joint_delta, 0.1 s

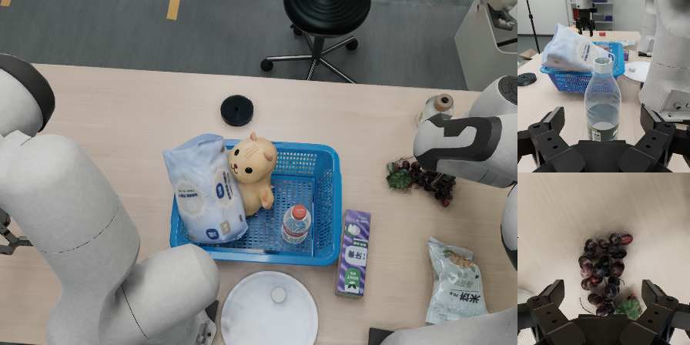R joints 11 4 -15 -152 3 156 61, 421 -287 84, 0 0 -100, -92 39 0, 85. L joints 36 28 46 -123 -30 69 136, 139 519 184, 19 -92 -34, -98 -20 0, 85. Camera -51 58 1055, 38 6 -92, 17 -99 0

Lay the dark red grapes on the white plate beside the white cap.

R495543509505531537475499 L500500500500500500500501
